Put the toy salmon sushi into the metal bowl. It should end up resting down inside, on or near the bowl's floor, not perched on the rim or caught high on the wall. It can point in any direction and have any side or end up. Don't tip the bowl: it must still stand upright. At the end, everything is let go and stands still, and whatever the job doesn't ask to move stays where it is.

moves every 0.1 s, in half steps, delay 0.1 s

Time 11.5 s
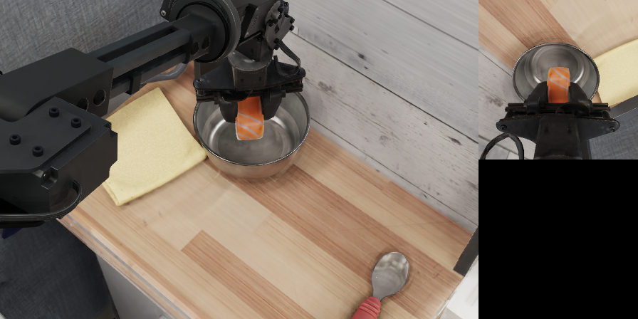C556 R503636357500598518401502488028

R499522494
R497520495
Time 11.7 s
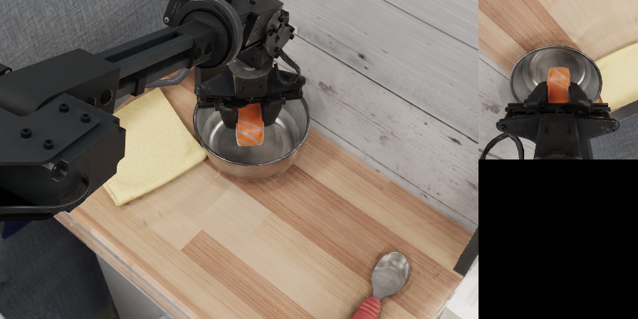C556 R503638357500598518401502489028

R499520494
R499522494
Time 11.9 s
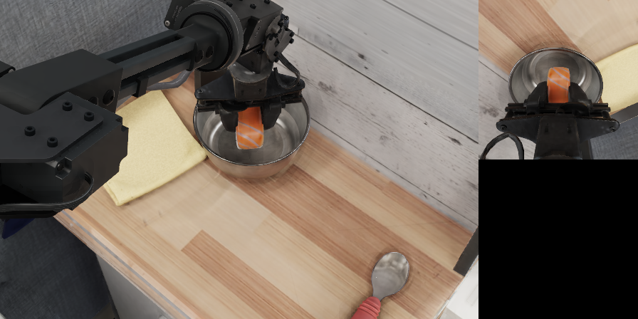C556 R503639357500598518401502489028

R499522494
R499522494
